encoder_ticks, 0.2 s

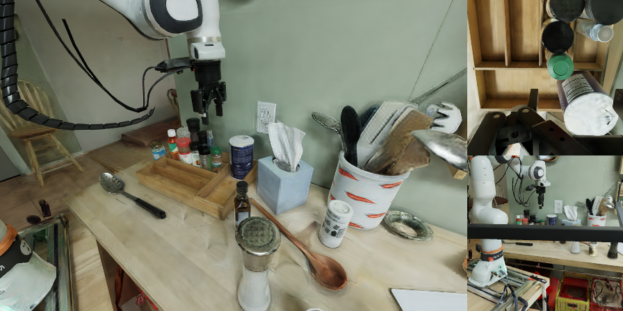R joints -8 -1 9 -119 0 120 67, 553 2 226, 2 -1 -100, 93 37 2, 76. Camera 243 -479 424, 54 67 -51, 77 -64 -3
1952,2037,2145,697,2048,3416,2812,76

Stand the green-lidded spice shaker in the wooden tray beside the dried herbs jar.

1951,2044,2144,704,2052,3403,2811,76
